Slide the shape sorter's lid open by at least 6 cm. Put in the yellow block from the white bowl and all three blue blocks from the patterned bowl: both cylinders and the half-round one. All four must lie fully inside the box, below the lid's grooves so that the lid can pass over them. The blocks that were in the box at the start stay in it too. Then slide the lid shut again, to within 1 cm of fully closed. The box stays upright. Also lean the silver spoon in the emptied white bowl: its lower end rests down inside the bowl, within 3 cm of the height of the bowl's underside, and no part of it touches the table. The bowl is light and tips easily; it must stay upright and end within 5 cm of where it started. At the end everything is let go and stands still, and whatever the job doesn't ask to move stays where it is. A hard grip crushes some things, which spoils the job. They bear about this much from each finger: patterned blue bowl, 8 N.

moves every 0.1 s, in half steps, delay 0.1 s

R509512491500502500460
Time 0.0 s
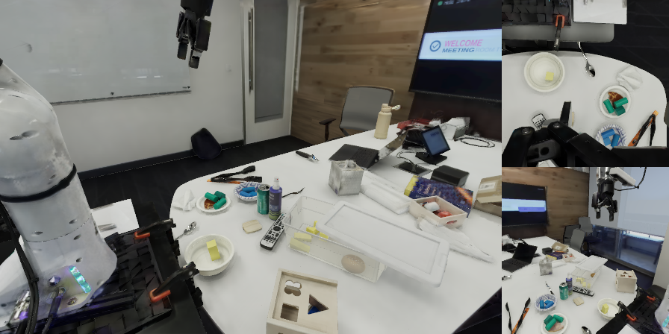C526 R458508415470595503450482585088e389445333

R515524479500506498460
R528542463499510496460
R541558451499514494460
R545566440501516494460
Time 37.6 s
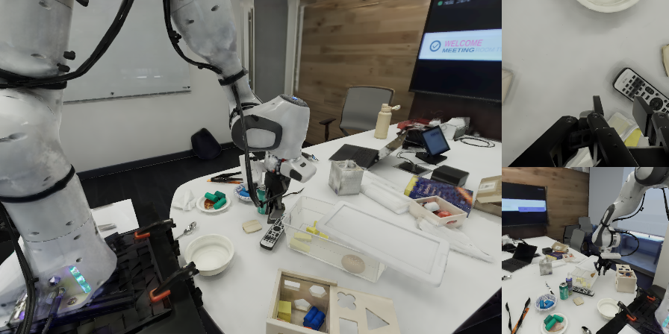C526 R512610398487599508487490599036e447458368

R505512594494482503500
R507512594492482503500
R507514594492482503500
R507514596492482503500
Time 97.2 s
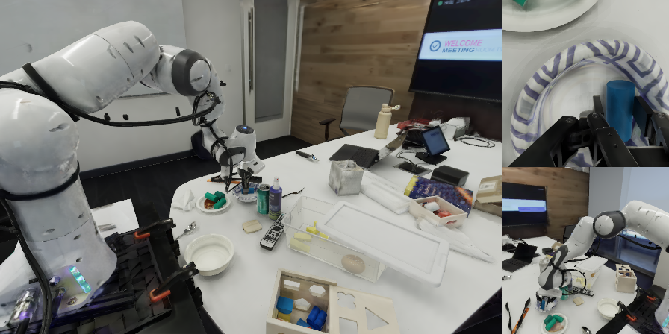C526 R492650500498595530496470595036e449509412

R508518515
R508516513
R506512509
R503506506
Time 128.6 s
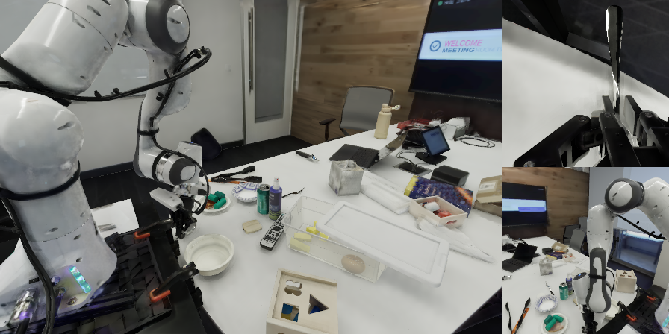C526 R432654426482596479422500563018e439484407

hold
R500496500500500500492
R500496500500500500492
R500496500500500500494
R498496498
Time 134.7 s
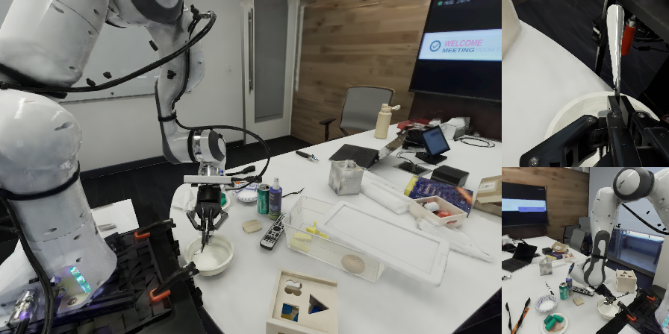C526 R465626386499564423400500502007e440473398

R505502505
R503500504
hold
hold
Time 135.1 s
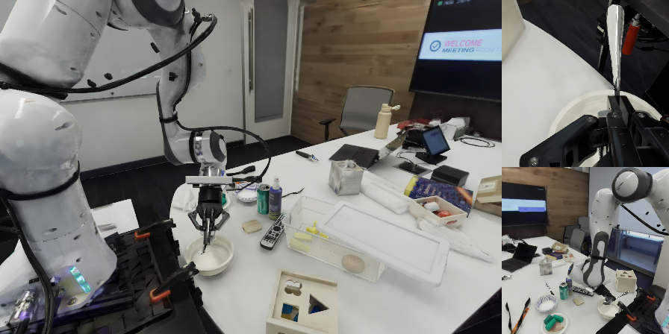C526 R466627386499563423400500501007e440474399

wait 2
R500516500
R502532502
R503552504
R503568504
R503560504
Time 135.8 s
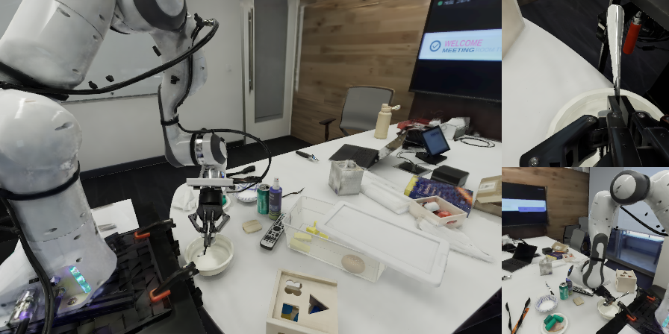C526 R466629386499563422400500501007e441476400

R503560504
R503554506
R501550506504504497494
R501536506506504497494
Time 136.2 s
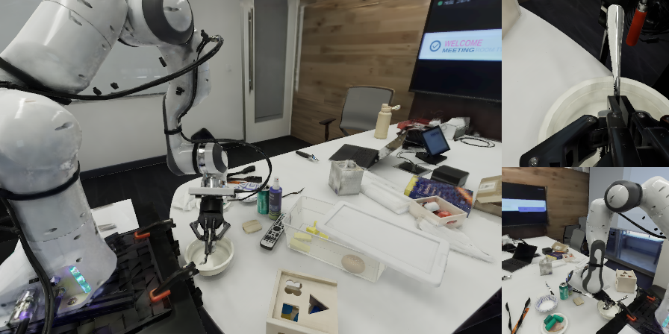C526 R466637386499562422400498500007e443482404

R499534504506504497494
R499530504505504495494
R497530505505504495494
R496526503503504495494
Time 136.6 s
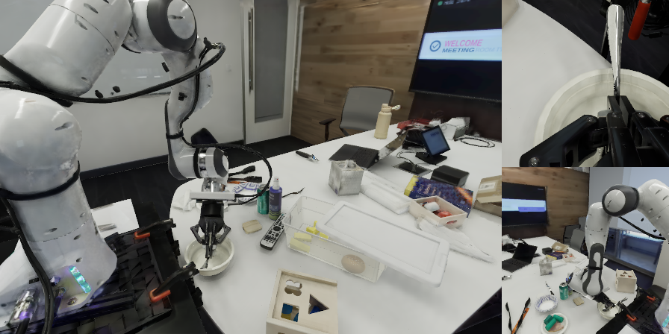C526 R466640386499562422400498500007e444486405

R496526503503504495494
R496528503503504495494
R497530505505504495494
R497526505505504495494
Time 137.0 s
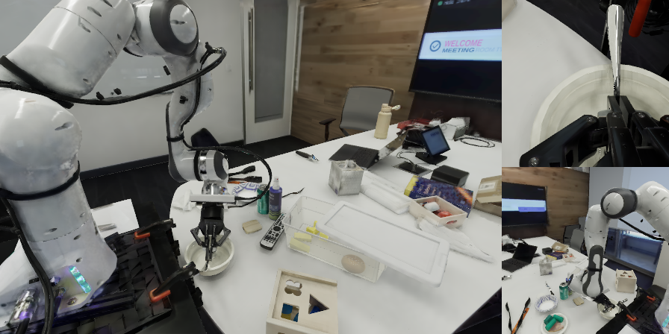C526 R466642386498562422400498500007e445488406

R499520504505504495494
R499514504503502495494
R499512504504502497494
R498508502
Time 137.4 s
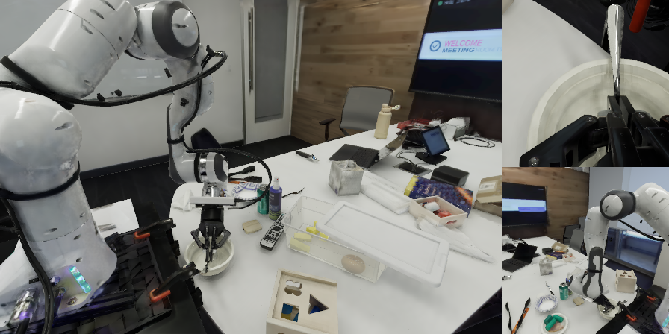C526 R466644386499563422400499501007e445489407

R498506500
hold
hold
hold
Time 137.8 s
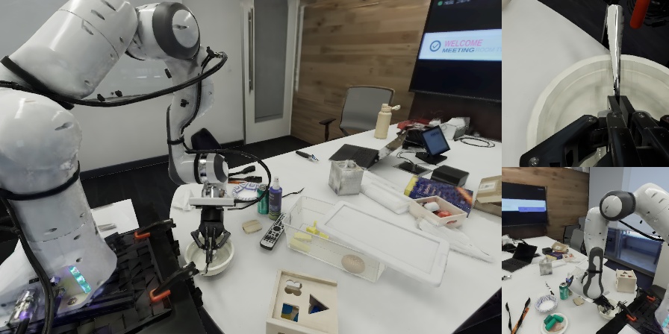C526 R466645386499563423400500501007e445489407

hold
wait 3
R496500503
R496500501
hold
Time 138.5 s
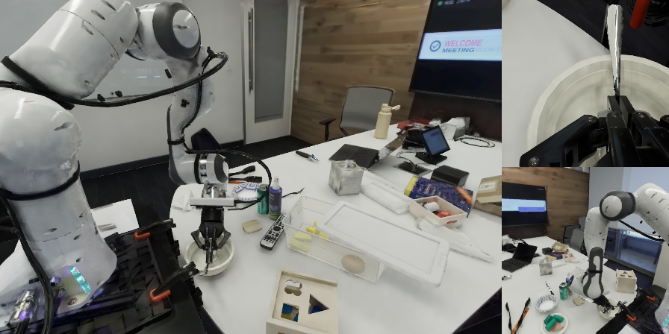C526 R466645386499563423400500501007e446489407

hold
hold
hold
R500498500500500500515
R500498500500500500515
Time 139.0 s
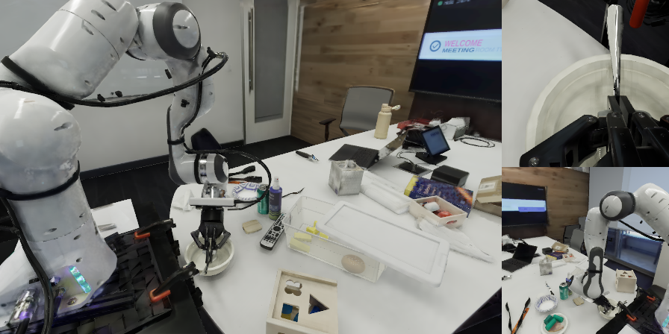C526 R466645386498563423400499501007e446490407

R500498500500500500515
R500498500500500500505
hold
hold
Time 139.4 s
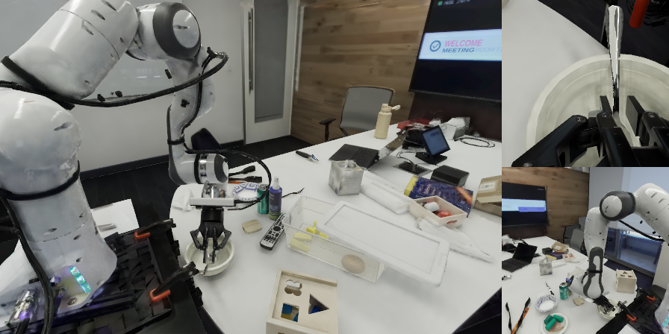C526 R466645386498563423400499501022e445489406

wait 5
R499488508
R499478518
R500466526
R501456530
R500428538
R499406543
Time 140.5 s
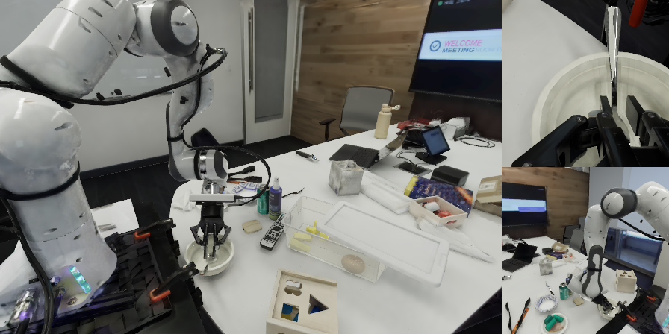C526 R466642389499564423400500501022e444487405

R497376541
R494352535
R490346526501502504540
R484348517501502504540
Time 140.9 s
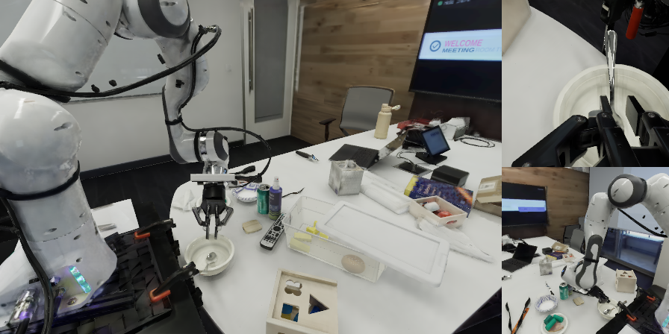C526 R468627396501563423400502501023e441477401

R481378507501502504540
R478408502501502506540
R477446498501502506540
R479472495499502506538
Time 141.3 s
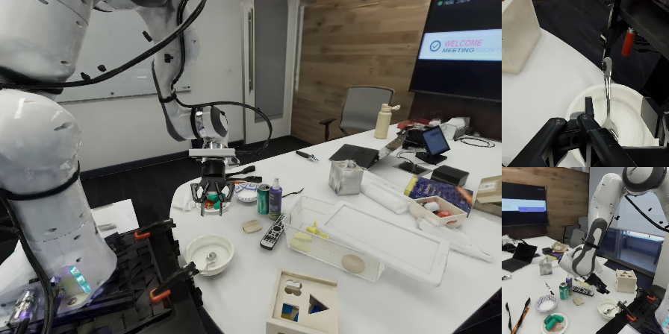C526 R469609399501564423400503501055e436466393

R479488495499502506529
R481494497499502506520
R482494499499502506512
R484494501499502506500
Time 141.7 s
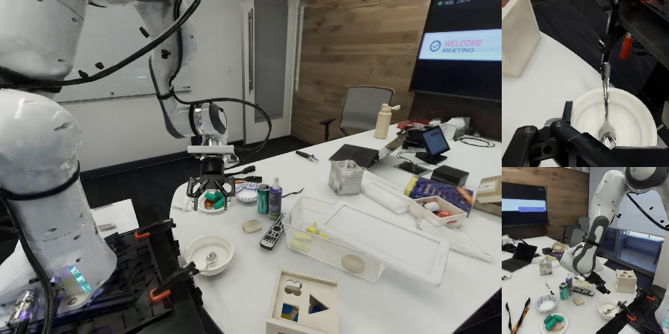C526 R468608398501564423400502501087e435464392

R486492502
R492494501
R496494503
R500496502
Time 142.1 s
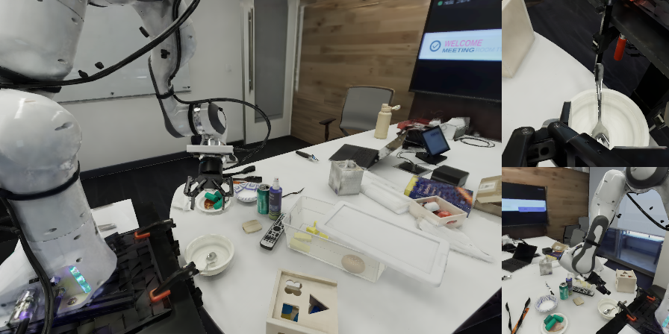C526 R466607398499563423400500501088e434464392

hold
hold
hold
hold
hold
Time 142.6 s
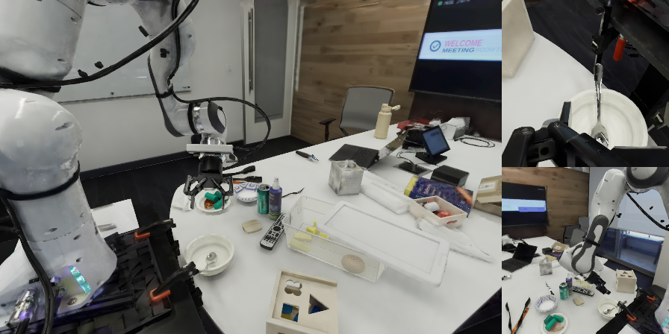C526 R466607398499563423400500501088e434464392

hold
hold
hold
hold
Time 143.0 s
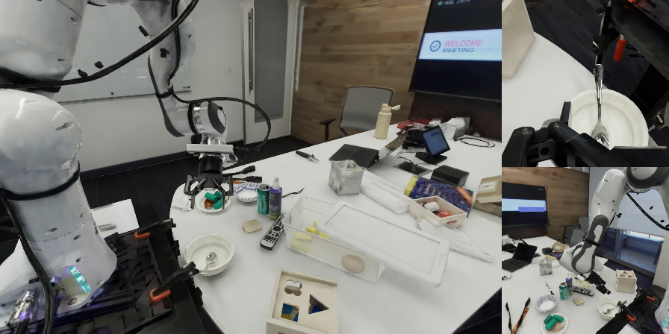C526 R466607398499563423400500501088e434464392

hold
hold
hold
hold
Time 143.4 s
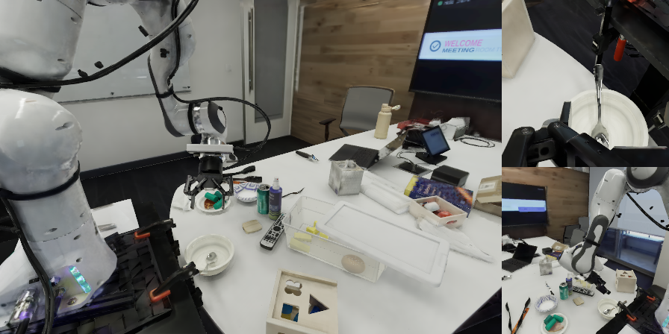C526 R466607398499563423400500501088e434464392

hold
hold
hold
hold
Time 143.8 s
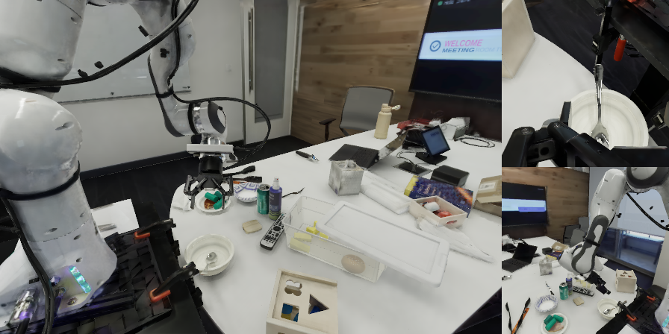C526 R466607398499563423400500501088e434464392

done
